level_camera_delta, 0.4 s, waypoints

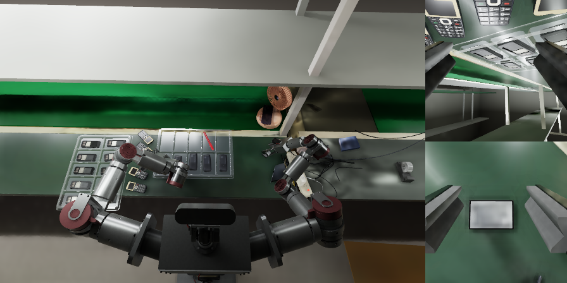R 345 1274 689, -36 87 34, 68 0 73, 56. L -368 1230 600, -71 58 40, -49 -1 -87, 69. Camera 1319, 1 87 50, 100 -2 0

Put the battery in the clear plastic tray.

R502501499500500500502 L500500500500500500501
